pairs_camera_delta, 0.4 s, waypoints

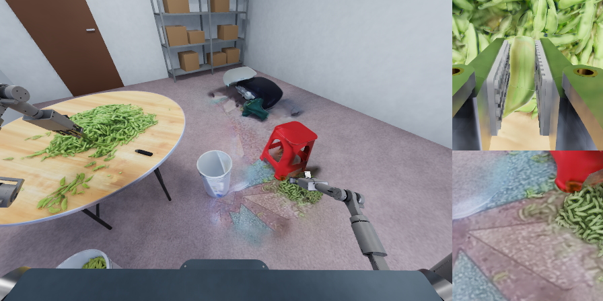R 420 163 907, -3 -1 100, 100 1 3, 81. L -718 -74 762, -7 31 95, 99 -7 10, 14. Base. Camera 1371, 1 -72 -70

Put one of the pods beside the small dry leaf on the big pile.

R: position x=+0 y=+0 z=+0 rotation rx=-0.1 ry=+0.0 rz=+0.1 | L: position x=-61 y=-18 z=+32 rotation rx=+6.6 ry=-10.9 rz=-8.9 grip=+1 | base forward=+0 left=+0 turn_left=+0.1
